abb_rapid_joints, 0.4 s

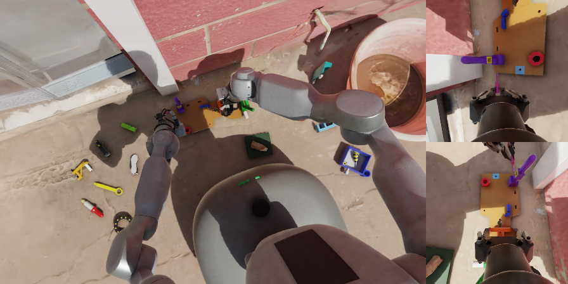R joints -4 81 -68 42 22 -23 -42, 505 6 34, 1 27 -96, 100 -2 0, 60. L joints 38 -60 20 -63 40 25 30, 554 254 28, 53 5 -85, -85 2 -53, 11. Camera 312 99 1142, 5 -2 -100, -32 -95 0
T_ROB_R: MoveAbsJ [-4.3,81.0,-68.5,41.6,21.6,-23.2,-41.7], vmax, fine, tool0;
T_ROB_R: g_MoveTo 60.0;
T_ROB_L: MoveAbsJ [37.8,-60.1,19.8,-63.4,40.0,25.0,29.7], vmax, fine, tool0;
T_ROB_L: g_MoveTo 11.2;

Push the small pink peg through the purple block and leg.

T_ROB_R: g_MoveTo 18.7;
T_ROB_L: MoveAbsJ [38.3,-61.8,18.5,-63.0,41.4,25.2,30.3], vmax, fine, tool0;
T_ROB_L: g_MoveTo 0.0;
